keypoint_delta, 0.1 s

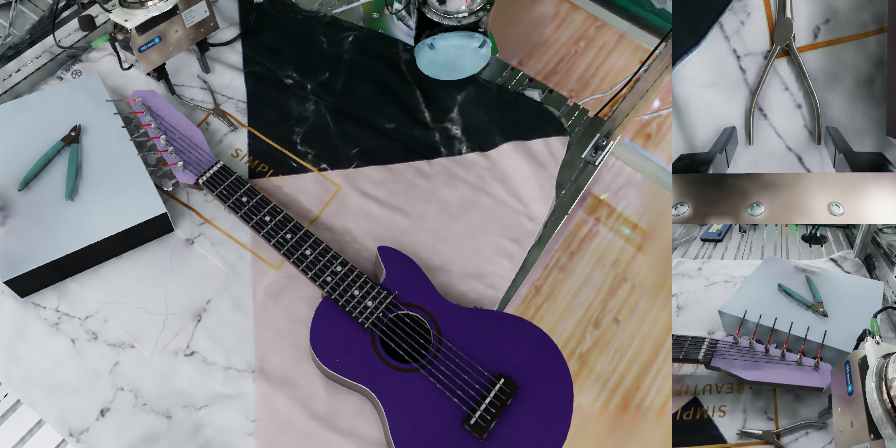R -201 740 651, 22 95 -21, -71 0 -71, 64. Camera 758, 5 88 47, 100 -6 0

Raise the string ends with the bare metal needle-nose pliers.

R502504500503499503496499496
